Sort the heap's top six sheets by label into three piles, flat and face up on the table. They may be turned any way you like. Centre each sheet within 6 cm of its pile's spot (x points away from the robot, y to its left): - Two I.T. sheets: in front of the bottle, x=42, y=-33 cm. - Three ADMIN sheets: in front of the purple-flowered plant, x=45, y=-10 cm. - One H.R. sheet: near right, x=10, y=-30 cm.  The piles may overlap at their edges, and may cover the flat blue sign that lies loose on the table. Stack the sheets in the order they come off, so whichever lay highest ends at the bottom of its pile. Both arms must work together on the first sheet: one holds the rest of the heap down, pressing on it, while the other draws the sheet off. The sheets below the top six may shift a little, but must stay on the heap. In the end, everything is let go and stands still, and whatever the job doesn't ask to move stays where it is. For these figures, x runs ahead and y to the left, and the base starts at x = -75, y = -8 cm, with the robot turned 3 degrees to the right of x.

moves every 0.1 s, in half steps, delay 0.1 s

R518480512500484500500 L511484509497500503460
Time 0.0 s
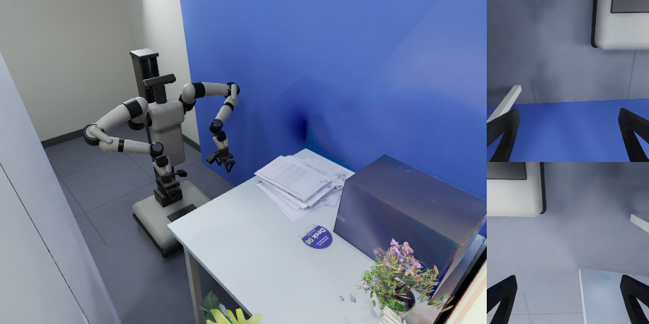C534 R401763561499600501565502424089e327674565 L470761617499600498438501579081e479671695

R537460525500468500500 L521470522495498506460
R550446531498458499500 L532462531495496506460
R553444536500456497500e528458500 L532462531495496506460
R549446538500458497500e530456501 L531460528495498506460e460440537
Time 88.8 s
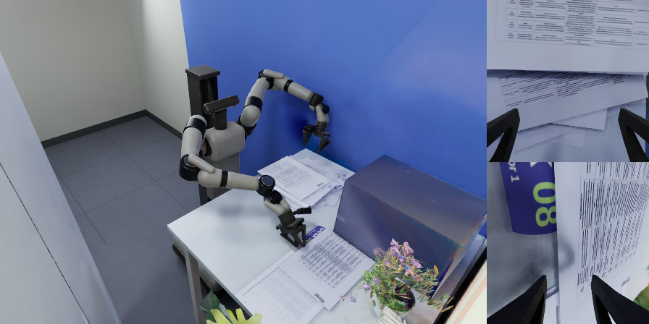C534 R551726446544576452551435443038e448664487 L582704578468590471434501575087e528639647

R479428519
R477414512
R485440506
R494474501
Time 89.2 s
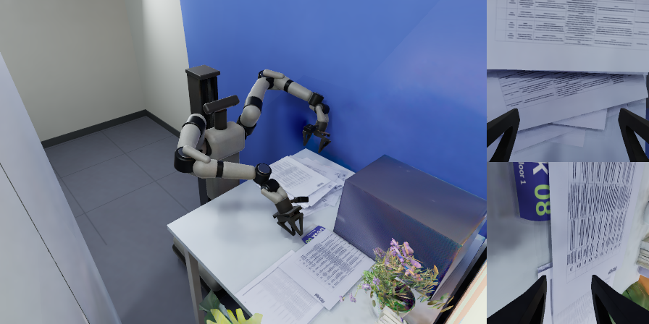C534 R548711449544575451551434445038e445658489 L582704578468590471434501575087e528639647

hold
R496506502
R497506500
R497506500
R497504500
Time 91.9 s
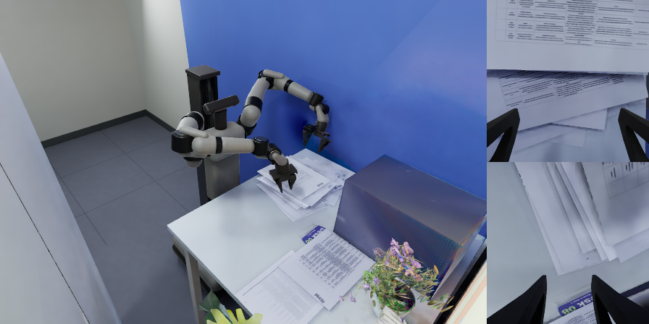C534 R543707507518598495594484532038e445644497 L582704578468590471434501575087e528639647

R498510576502462520500
R500510575502462517500
R501512571501466514500
R500508547502478510500
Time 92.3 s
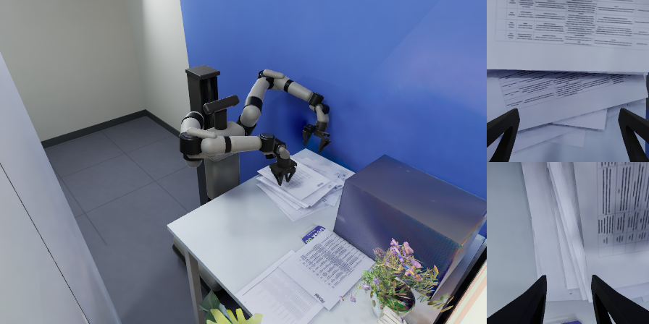C534 R541711521506600498584496554038e451646496 L582704578468590471434501575087e528639647

R503516531502484507500
R504522521501486506500
R501530524499486507500e526500509
R500522518499490504500e520492511
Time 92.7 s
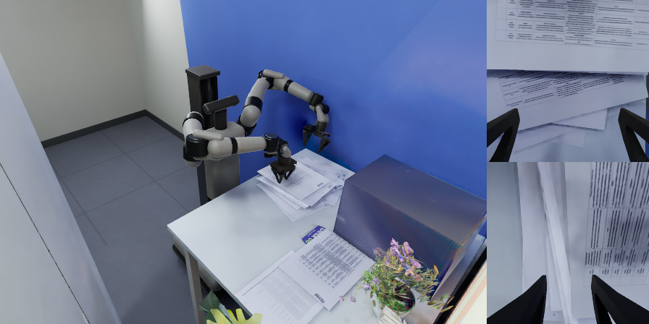C534 R541715527500600501578500562038e456647496 L582704578468590471434501575087e527639647

R502518507
R506512502
R506514499
R504516498
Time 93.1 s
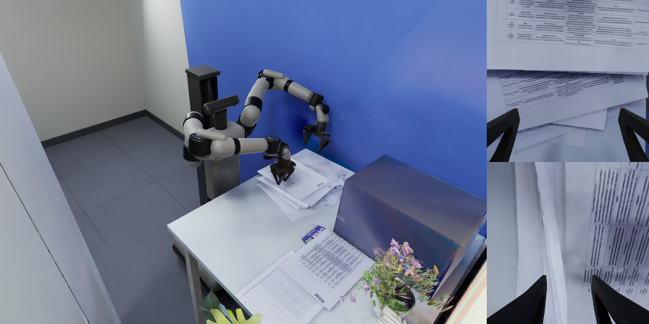C534 R540718528499600500577501563038e458647497 L582704578468590471434501575087e527639647

R504514501
R504514501
R504514498
R504512498
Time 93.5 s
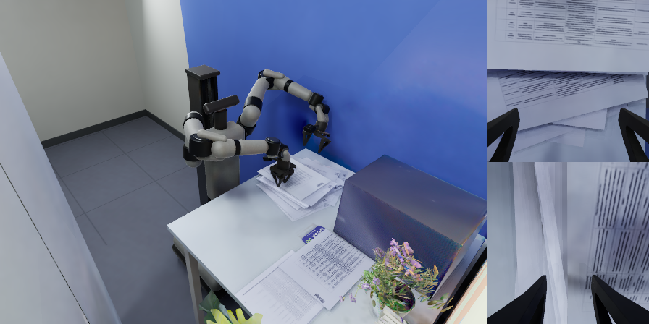C534 R540720528499600500577501564038e459648497 L582704578468590471434501575087e527639647

R504510498
R504506498
R504504501
R506504499
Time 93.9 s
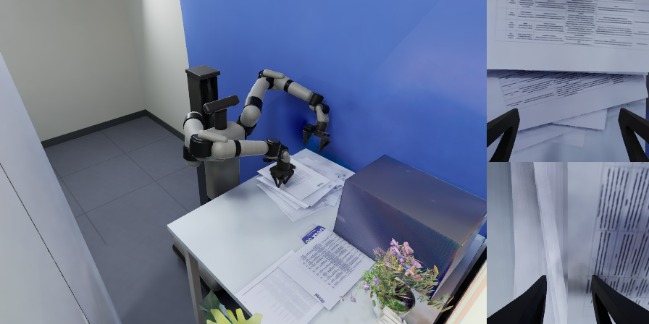C534 R540721528499600500577501564038e459648497 L582704578468590471434501575087e527639647

R504504498
hold
hold
hold
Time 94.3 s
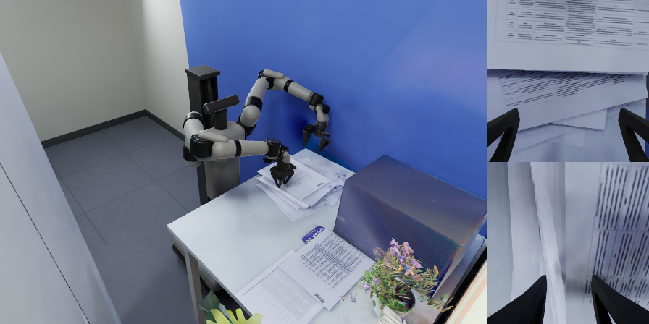C534 R541721528500600500577500564038e459648497 L582704578468590471434501575087e527639647

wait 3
R500502500
hold
R499502502500500500485
R500502503500500500485
R499502502500500500492
R499500502
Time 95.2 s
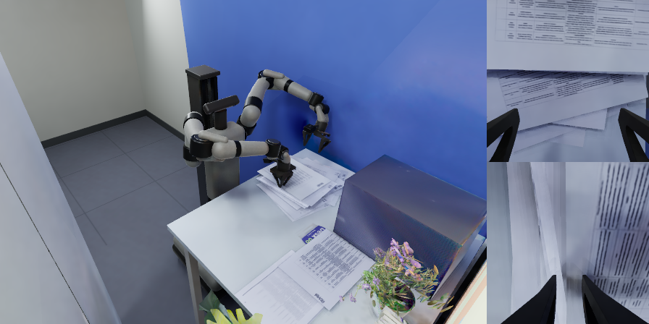C534 R541722528500600500577500564022e459649497 L582704578468590471434501575087e527639647

hold
hold
R500500500500500500478
R500500500500500500478
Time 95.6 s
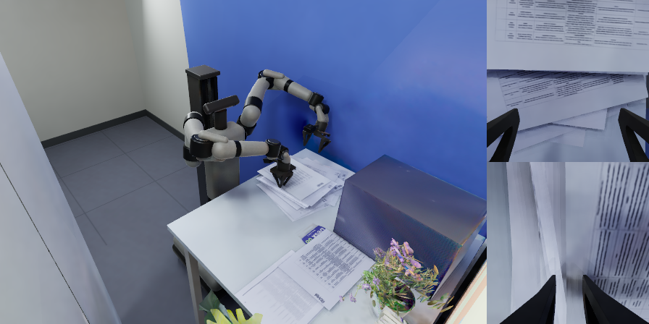C534 R541722528500600500577500564009e459649497 L582704578468590471434501575087e527639647

R500500500500500500490
R500500500500500500493
R500500500500500500493
R500500500500500500493
R501478498
R501456498
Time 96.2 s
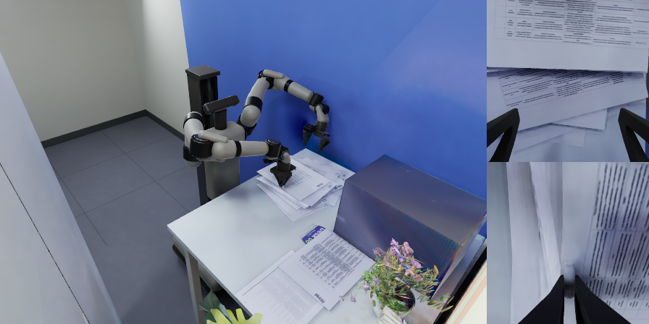C534 R541722528500600500577500564008e459648497 L582704578468590471434501575087e527639647

R502428501500500497493
R504410498501500493493
R502408494507504488493
R499410492512508482493
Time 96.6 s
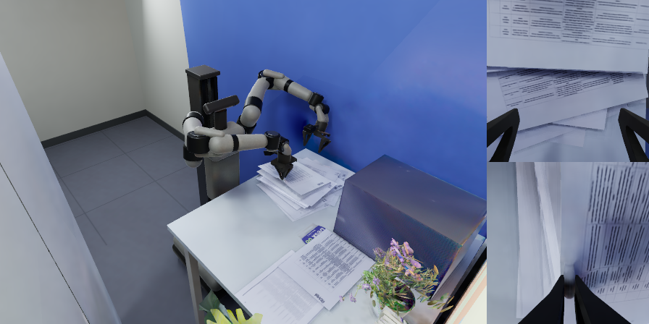C534 R542705527506600504579493561008e453644498 L582704578468590471434501575087e528639647

R500418490516510477493e442476504
R502426494517508473493
R502434494517510473493
R501438496520510472493
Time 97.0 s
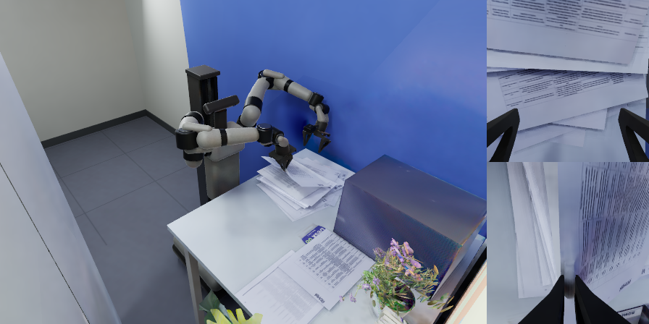C534 R542693526521597514580475554008e445641498 L582704578468590471434501575087e528639647

R500462497511506483493
R498482499502500494493
R499494507
R499496507
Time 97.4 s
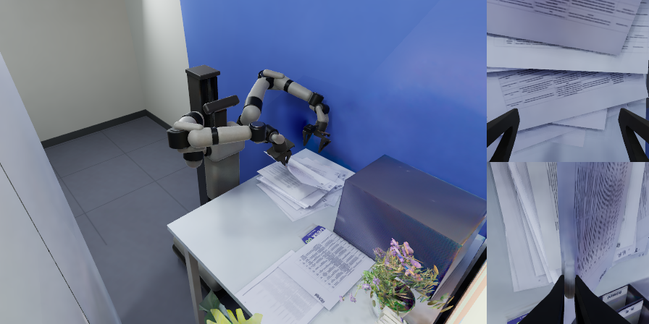C534 R542689524529594517580467550008e440641499 L582704578468590471434501575087e528639647

R499494507
R501494506
R501496506
R499498504
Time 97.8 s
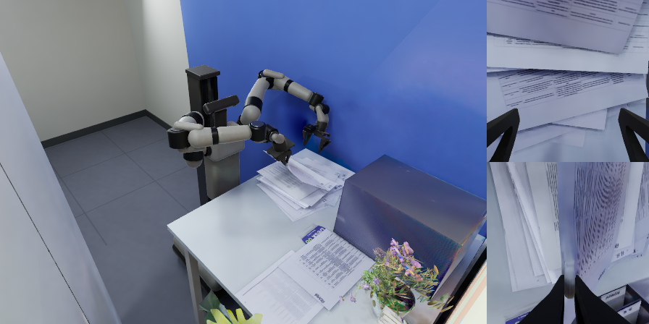C534 R542688525529594517579466551008e440641499 L582704578468590471434501575087e528639647

hold
hold
hold
hold
R509466489505512491493
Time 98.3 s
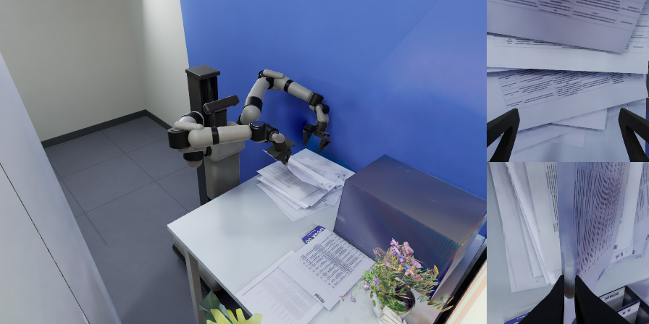C534 R542688526529594518579466550008e439640499 L582704578468590471434501575087e528639647

R516432480508524484493
R523410465509532476493
R524408461509534476493
R525426453509534479493
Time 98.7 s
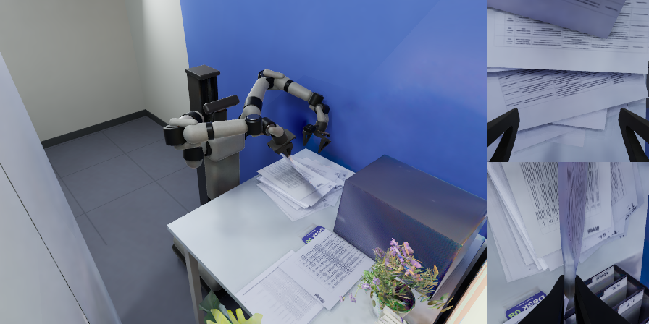C534 R546674522543588518581453535008e435638501 L582704578468590471434501575087e528639647

R526436446508536478493
R518462437506538479493
R511478429505538481493
R498492421501534486493
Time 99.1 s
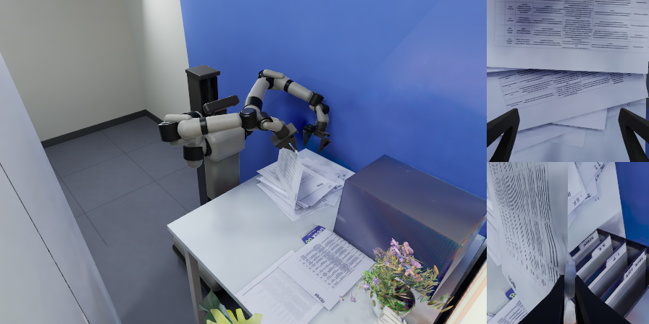C534 R550664510560579508578439511008e430636503 L582704578468590471434501575087e528639647

R486502422500530490493
R483498426500528490493
R480496427499526492493
R477500424498524493493
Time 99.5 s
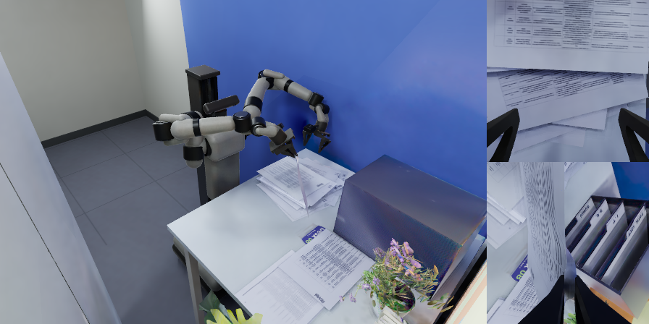C534 R547663497566575499575434497008e425637504 L582704578468590471434501575087e528639647

R473500419498526493493e472512500
R481502441499520494493e480510496
R483504442499518494493
R480500432498520493493
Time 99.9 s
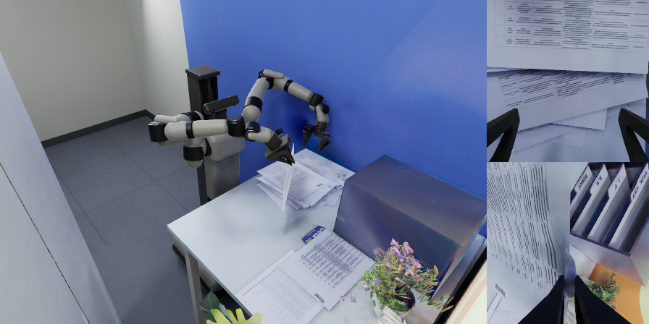C534 R544662486569572490571431489008e421638505 L582704578468590471434501575087e528639647

R475500417498524493493
R481506438500518497493
R484508435500520497493
R487504425497524495493
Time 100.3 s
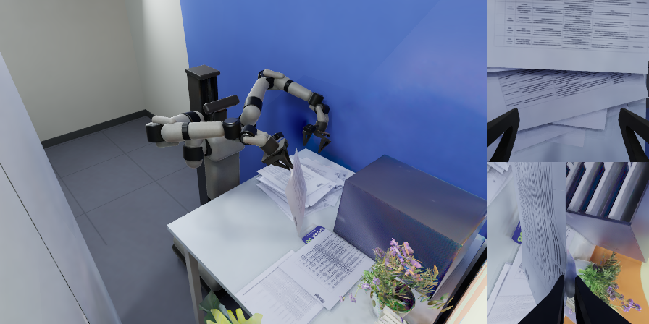C534 R541661475569569481567428482008e419639505 L582704578468590471434501575087e528639647

R484506409497528495493
R486508435500520497493
R501508439498520496493
R514506429495526493493
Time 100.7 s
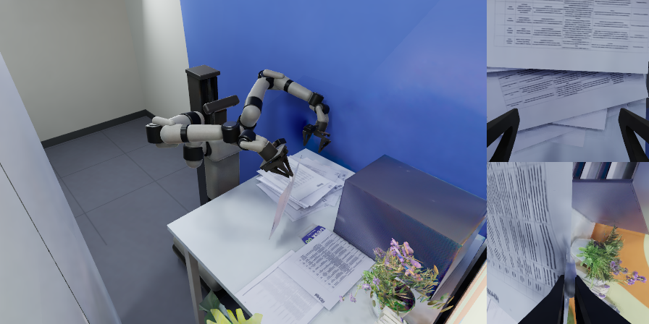C534 R540661464569567471562425475008e421639504 L582704578468590471434501575087e528639647

R518510421497528495493
R530514434497524495493
R543512437495526493493
R552512439495526493493
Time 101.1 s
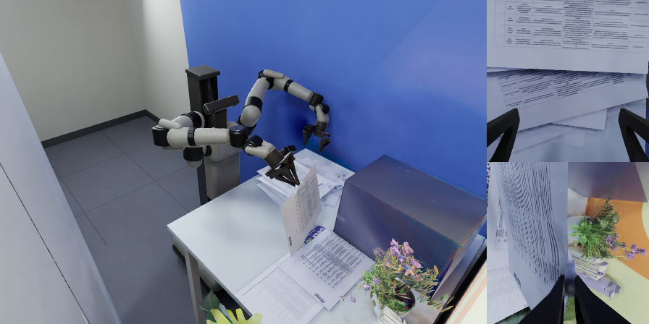C534 R545661450566562457552422466008e428640501 L582704578468590471434501575087e528639647

R535510464497514497493
R533512465497514497493
R539506449497520495493
R553508442495522493493e576528477
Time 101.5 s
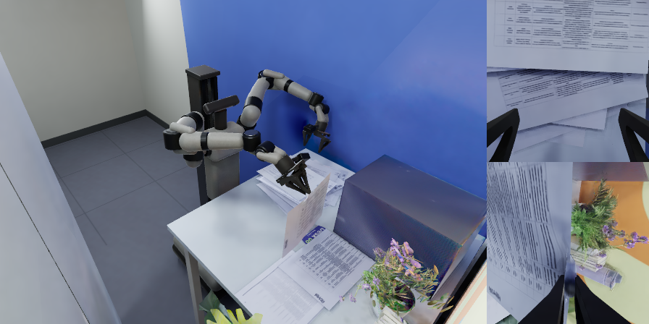C534 R554663441561559447544419462008e440643497 L582704578468590471434501575087e527639647

R537512468497512497493e548522482
R535518467498508499493
R539514449495512496493
R548518441495514496493
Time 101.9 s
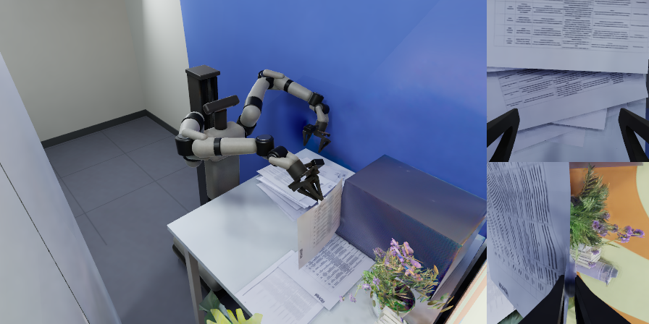C534 R561664434559556442540417461008e451647495 L582704578469590471434501575087e527639647

R553528451495510496493
R552526449495506496493
R542524455495504496493
R541532456495504496493
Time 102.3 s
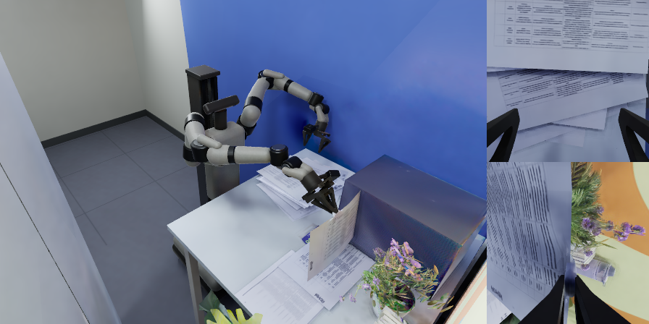C534 R570668424557553437535415461008e464652495 L582704578469590471434501575087e527639647

R544538456495502496493
R530534470
R499532504503500503493
R476522529503500505493
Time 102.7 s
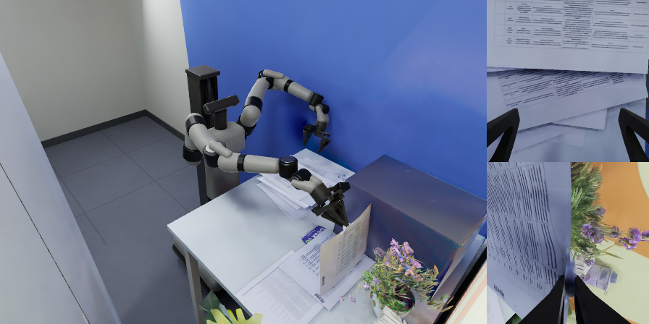C534 R576674419558551437534414462008e469656495 L582704578469590471434501575087e527639647

R454514540503502505493
R441508537503504505493
R446502528502504504493
R447504529
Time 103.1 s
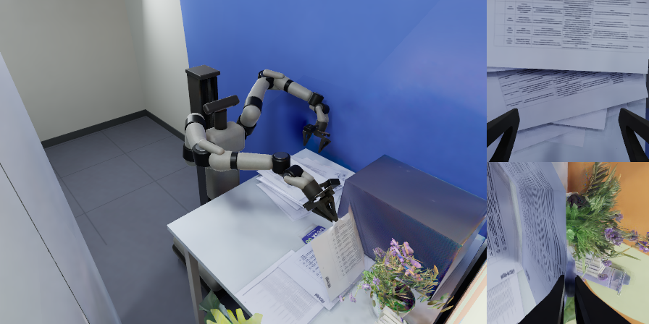C534 R567677430557556439537417458008e458653493 L582704578469590471434501575087e527639647

R444510540502504504493
R442514546502504507493
R459502521
R462510521500502503493e464498496
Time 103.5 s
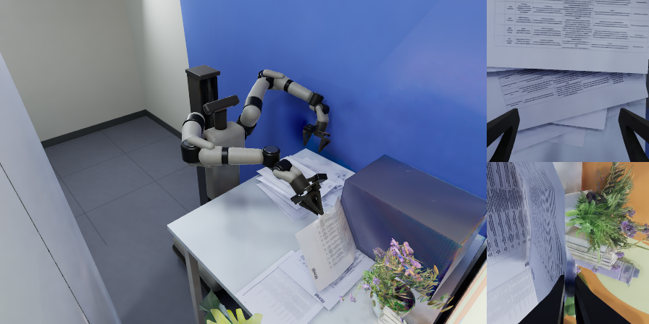C534 R560678439555558440539419457008e450651492 L582704578469590471434501575087e527639647

R452524530503504505493e457500496
R446532544505502507493
R460524524503504505493
R462534518503504505493
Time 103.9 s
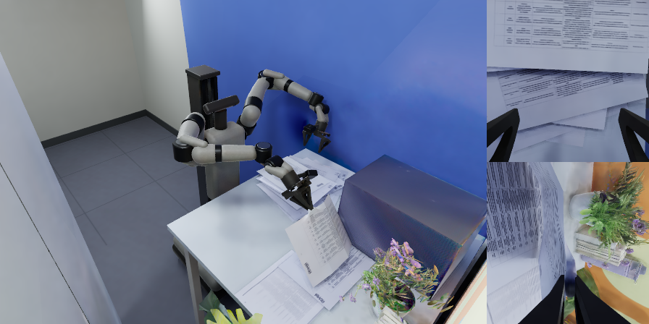C534 R553683447554562442542421455008e443650492 L582704578469590471434501575087e527639647

R460540524505504504493
R454556537505502507493
R468536517503502505493
R482550500505504507493
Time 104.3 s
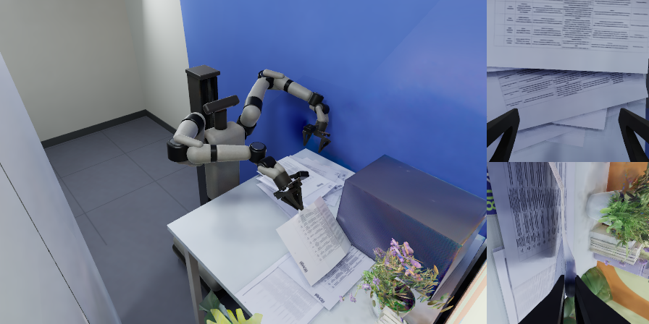C534 R547690453552565444544424453008e439651492 L582704578469590471434501575087e527639647

R488566493506504508493
R487588497508504509493
R490564497505502507493
R496558492505502507493
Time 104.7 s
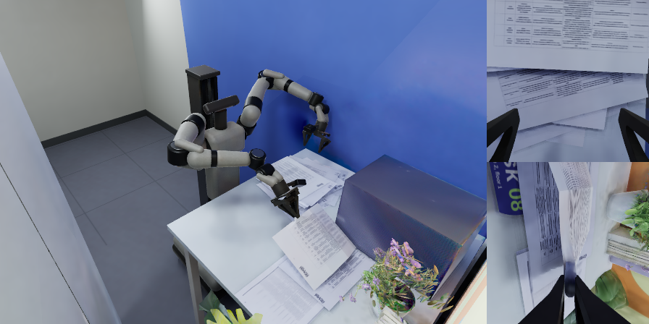C534 R546702453549569447547428449008e440654490 L582704578469590471434501575087e527639647

R503566487505502507493
R503578487506502508493
R508584484506500508493
R516574474505500507493
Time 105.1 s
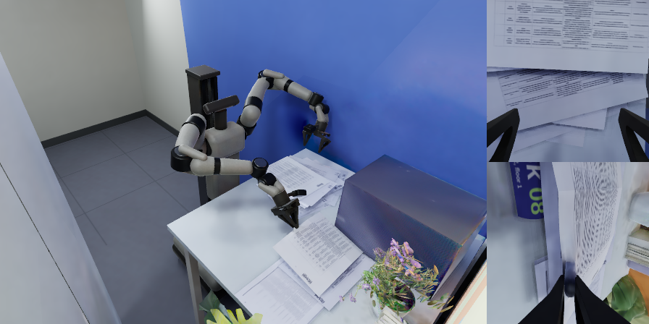C534 R547713451546573450549432445008e443659488 L582704578469590471434501575087e527639647

R513552477
R514552480503502505493
R520554475503500505493
R514542480503500505531
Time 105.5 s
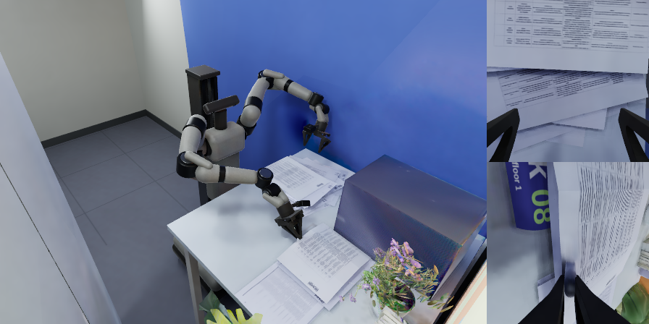C534 R551724446544576451550435443011e448664487 L582704578469590471434501575087e527639647

R502522494502500504531
R497506497499500502525
R498502499499500502506
R497502495
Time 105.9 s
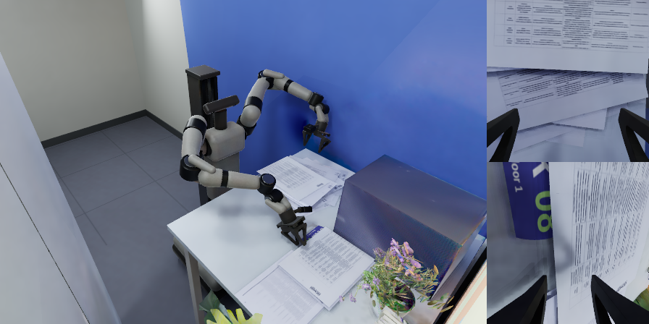C534 R551726446543577452551436443038e450666486 L582704578469590471434501575087e527639647

R497502495
hold
R489480507
R480460518
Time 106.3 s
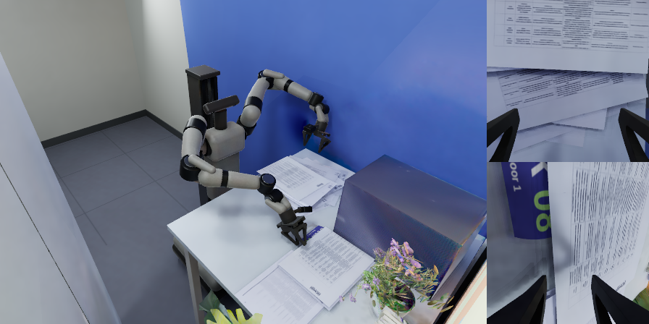C534 R551723447543576452552435444038e448663487 L582704578469590471434501575087e527639647

R478428521
R476414517
R485442506
R494474501e490496500
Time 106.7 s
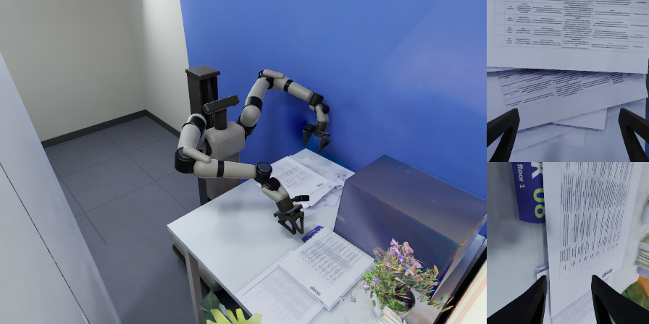C534 R548711450543576451552435445038e445659489 L582704578469590471434501575087e527639647

R496502499
R494510501
R494504498
R497500497
